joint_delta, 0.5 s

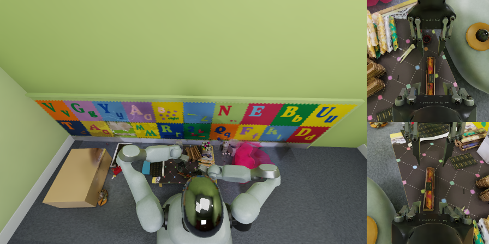R joints 1 40 -78 113 65 -30 7, 371 -9 68, 23 52 -82, 92 -40 0, 40. L joints -36 -59 99 -100 -40 24 44, 403 63 114, -9 -19 -98, -92 40 0, 50. Camera -105 51 1352, 65 0 -76, -2 -100 -2

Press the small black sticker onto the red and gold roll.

done
